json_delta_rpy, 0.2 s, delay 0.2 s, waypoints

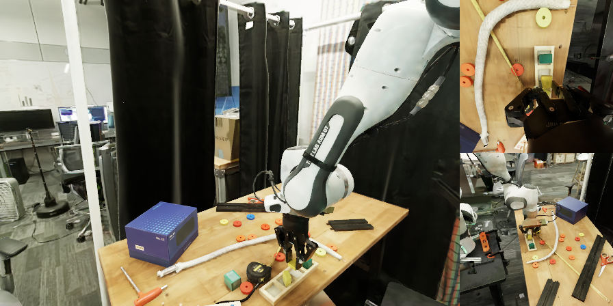R 416 -53 56, -3 1 -100, -99 13 3, 27. Camera 129 469 541, 70 -67 -25, -70 -72 -3

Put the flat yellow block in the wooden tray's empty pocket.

{"arm": {"position": {"x": -2.4, "y": -3.7, "z": 1.6}, "rotation": {"roll": -0.6, "pitch": -1.4, "yaw": 0.8}, "grip": 0.00}}
